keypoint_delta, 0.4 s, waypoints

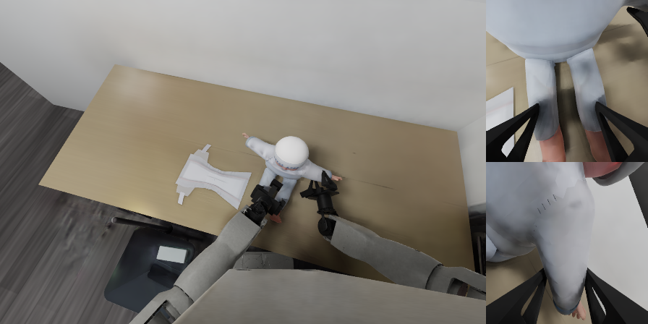R 317 847 308, -4 7 100, 49 -87 8, 56. L 125 912 246, 40 72 56, 81 0 -59, 90. Base. Head 0 66. Camera 976, 0 92 40, 100 0 0

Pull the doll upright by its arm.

R491505491517452505477521495 L493514491491508494499509489 B500500500
